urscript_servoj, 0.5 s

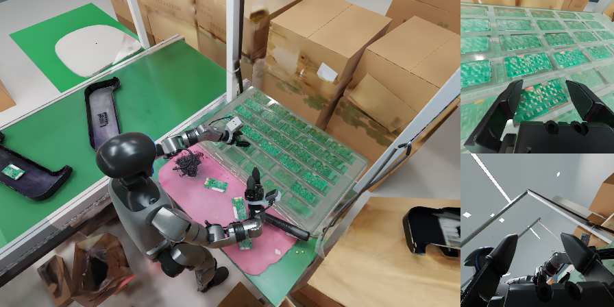R joints -35 -24 -35 26 71 62 75, 309 -178 228, 39 49 78, 75 33 -58, 67. L joints -80 12 -19 61 -38 36 -1, 475 13 90, 75 -36 -56, -32 -93 16, 70. Camera -54 -431 1000, 39 40 -83, 71 -70 0
servoj([-0.6104, -0.4155, -0.6071, 0.4548, 1.2318, 1.0811, 1.3169]) # right
rq_move(46) # right
servoj([-1.3950, 0.2102, -0.3326, 1.0610, -0.6717, 0.6309, -0.0133]) # left
rq_move(38) # left

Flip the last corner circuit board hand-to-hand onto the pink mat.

rq_move(44) # right
servoj([-1.3854, 0.2115, -0.3287, 1.0546, -0.6808, 0.6356, 0.0071]) # left
rq_move(37) # left
